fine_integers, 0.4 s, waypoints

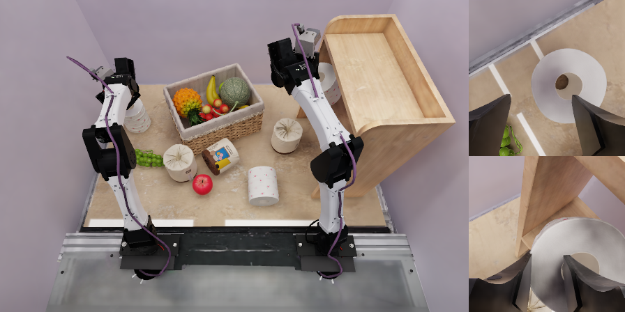R 497 -247 331, 66 -69 -30, -64 -72 26, 31. L 495 454 164, 35 64 -69, 87 -49 -1, 70. Camera -159 8 945, 48 0 -88, 0 -100 0
49673,-24676,33081,20589,-5681,13433,3140,49465,45440,16366,-22103,-12915,-9485,6961

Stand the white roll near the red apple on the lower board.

50300,-24814,33427,20472,-5490,13403,7016,49394,45506,16437,-22142,-12785,-9557,6990
